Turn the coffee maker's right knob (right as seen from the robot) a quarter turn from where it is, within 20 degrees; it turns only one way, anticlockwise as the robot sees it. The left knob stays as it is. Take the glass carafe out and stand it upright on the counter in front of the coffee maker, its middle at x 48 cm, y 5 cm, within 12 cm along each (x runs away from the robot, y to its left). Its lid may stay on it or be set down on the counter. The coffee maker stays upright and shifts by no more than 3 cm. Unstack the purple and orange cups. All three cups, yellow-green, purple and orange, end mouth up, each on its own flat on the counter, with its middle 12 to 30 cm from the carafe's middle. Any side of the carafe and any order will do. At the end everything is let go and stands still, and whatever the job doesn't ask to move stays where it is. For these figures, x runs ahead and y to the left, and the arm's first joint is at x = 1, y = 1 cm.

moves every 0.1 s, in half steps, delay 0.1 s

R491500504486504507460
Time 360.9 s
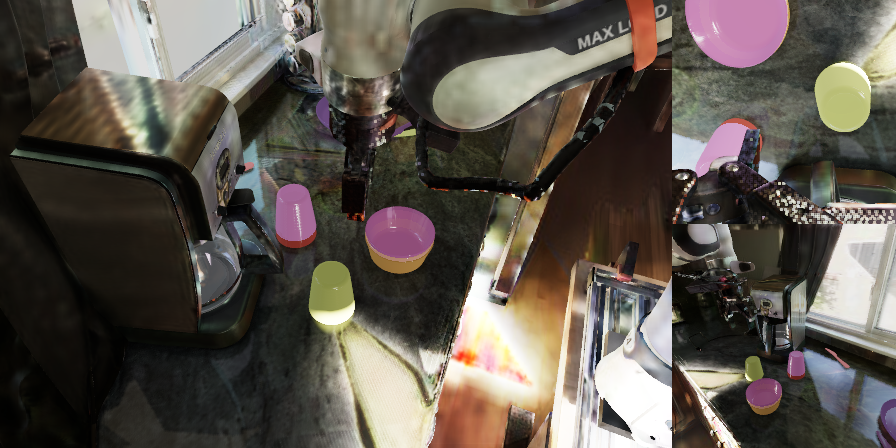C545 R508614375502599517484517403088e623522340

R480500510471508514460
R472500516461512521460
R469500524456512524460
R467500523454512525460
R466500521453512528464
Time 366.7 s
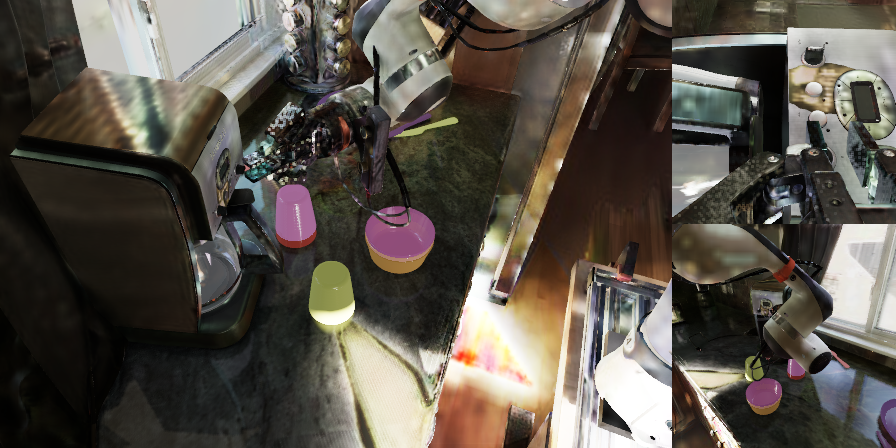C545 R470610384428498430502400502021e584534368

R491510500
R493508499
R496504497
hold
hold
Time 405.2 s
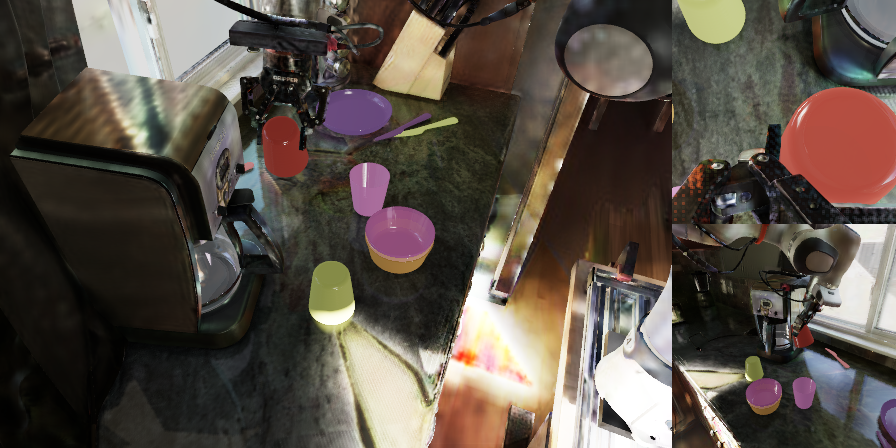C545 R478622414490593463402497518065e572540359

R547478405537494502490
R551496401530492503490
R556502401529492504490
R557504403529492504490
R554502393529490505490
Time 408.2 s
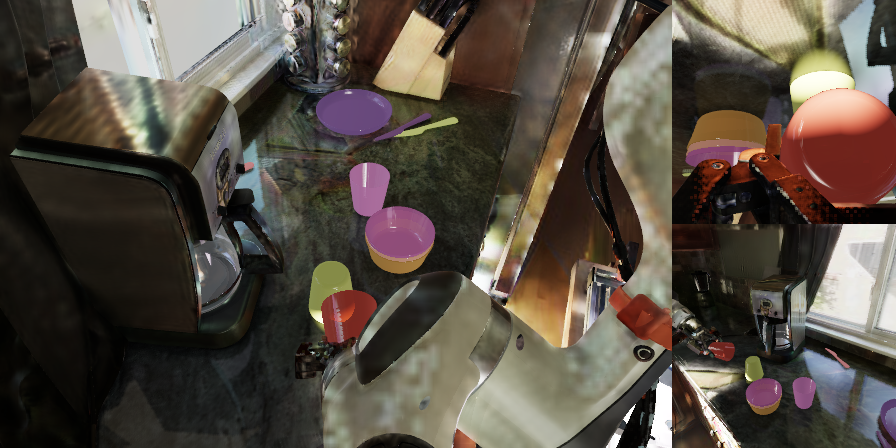C545 R505647339495568573400498495065e593528333

R509562464518490496490
R505556466516490496490
R502540472512490496490
R498532479508490498490
R496524484505490497490
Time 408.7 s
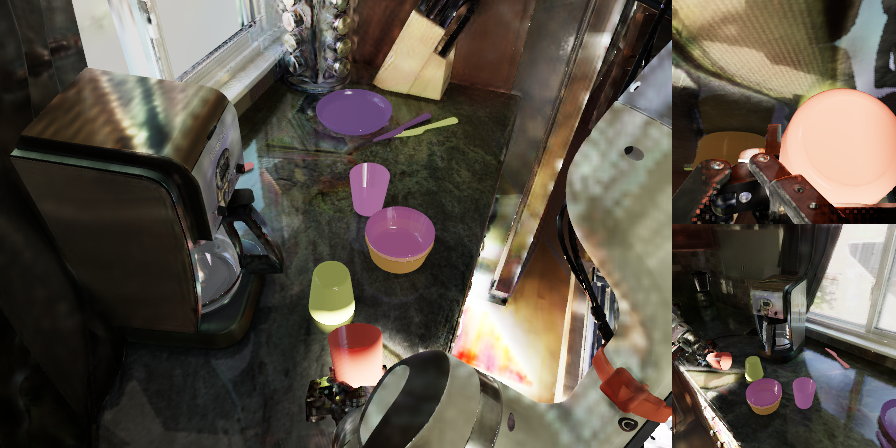C545 R508659335494561579400499494065e585532326

R497520486504492498490
R499518485504492498490
R499518485501490497490
R499518485501490497490
R500518482501490497490
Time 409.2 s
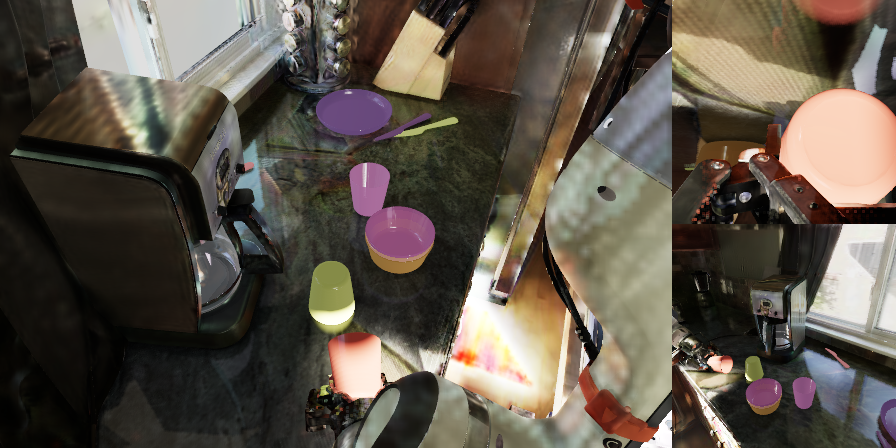C545 R507663335495559580400499494065e581535323

R500518482499490498490
R499514480499490498490
R497510481499490498490
R497506481498490496490
R498502483496490497490
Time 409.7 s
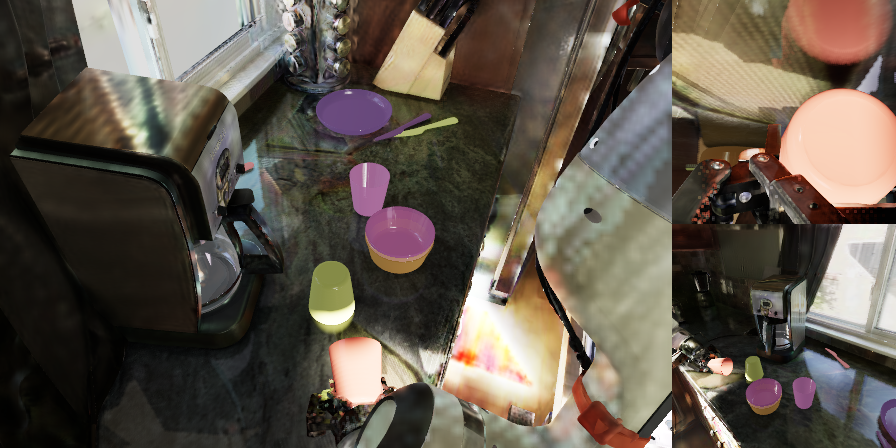C545 R508666335495558581400499494065e579537322

R498500483496490497490
R499500485496490497490
R500500487496490497490
R503498492498492496490
R505498497498494496490
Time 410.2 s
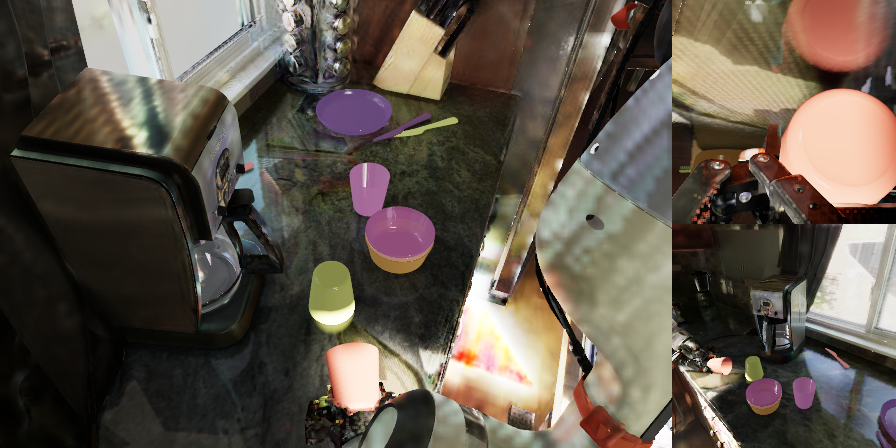C545 R507666333493559581400499492065e579537321

R505498502
R506496504
R504496504
R504496504
R502496504
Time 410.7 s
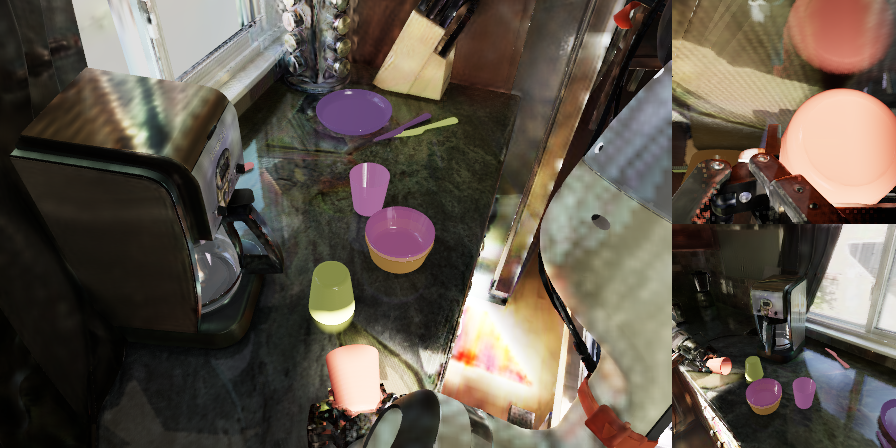C545 R507666333492559580401500489065e580536322

hold
hold
hold
hold
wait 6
R498504501486500498523
